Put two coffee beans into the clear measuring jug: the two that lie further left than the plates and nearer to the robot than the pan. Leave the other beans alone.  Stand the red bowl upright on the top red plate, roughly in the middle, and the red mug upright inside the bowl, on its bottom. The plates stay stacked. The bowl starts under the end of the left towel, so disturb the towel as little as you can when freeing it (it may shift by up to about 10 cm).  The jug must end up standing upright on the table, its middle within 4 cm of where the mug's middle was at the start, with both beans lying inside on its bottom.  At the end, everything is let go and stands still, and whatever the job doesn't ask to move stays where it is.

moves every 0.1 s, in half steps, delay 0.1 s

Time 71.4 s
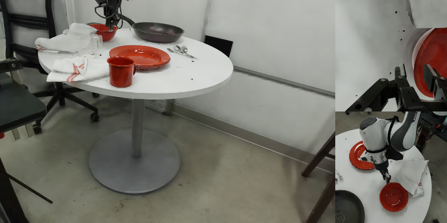C532 R436571534478593529441464572031e399450427

R499490510502496503500
R499490506500496504500
R498492501500496504500
R500496500
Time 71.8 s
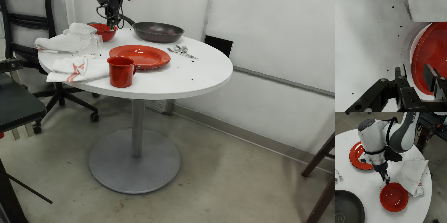C532 R436570536477593529441463572031e400452427

hold
hold
hold
hold
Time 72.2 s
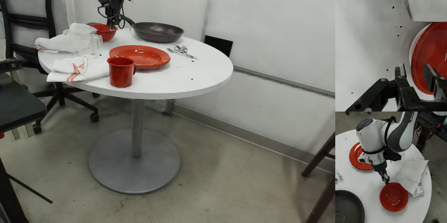C532 R436570536476593529440462571031e400452427

hold
hold
hold
hold
